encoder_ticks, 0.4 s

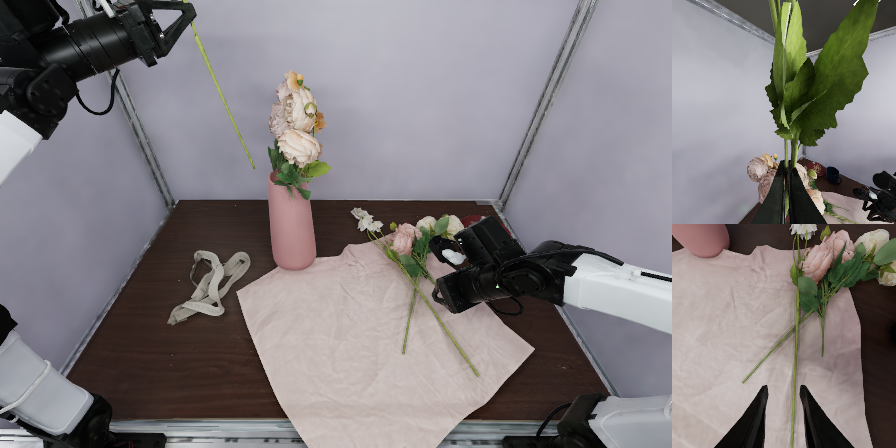R joints 37 70 49 -36 5 10, 256 -224 135, 48 26 -84, 45 -89 -2, 33. L joints -11 90 116 -9 39 -10, 376 214 608, 60 -76 23, -78 -63 -3, 2. Camera -157 0 667, 77 0 -64, 0 -100 1
2473,2843,2605,1636,2101,2161,33,1919,3071,3371,1943,2489,1938,2

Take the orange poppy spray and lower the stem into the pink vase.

2446,2924,2641,1573,2086,2167,34,1911,3141,3423,2005,2483,1890,0
